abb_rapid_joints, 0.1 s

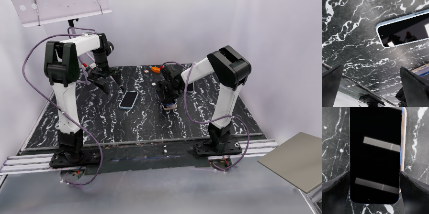R joints 36 89 44 -2 15 16, 320 -114 53, 67 18 -72, 25 -97 0, 72. L joints -18 108 97 -78 0 -74, 321 167 138, 0 0 -100, 83 -56 0, 84. Camera -503 -10 719, 75 -6 -66, -9 -100 0
T_ROB_R: MoveAbsJ [36.4,89.5,44.3,-2.3,14.5,16.1], vmax, fine, tool0;
T_ROB_R: g_MoveTo 71.6;
T_ROB_L: MoveAbsJ [-17.6,108.3,96.8,-78.1,0.0,-73.7], vmax, fine, tool0;
T_ROB_L: g_MoveTo 84.3;

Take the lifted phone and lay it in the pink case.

T_ROB_R: MoveAbsJ [35.4,90.0,43.7,-1.0,13.6,15.3], vmax, fine, tool0;
T_ROB_R: g_MoveTo 55.0;
T_ROB_L: g_MoveTo 84.7;
